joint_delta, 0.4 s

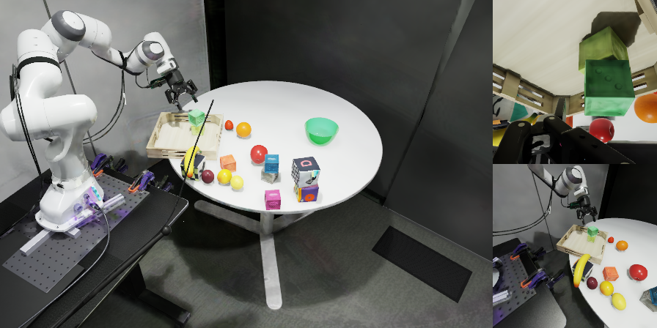R joints 50 61 -51 -91 9 117 112, 626 -30 130, -18 -61 -77, 96 -28 -1, 88. Camera -551 -917 1039, 68 34 -65, 46 -89 1

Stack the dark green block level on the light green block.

R497524504478492543500500
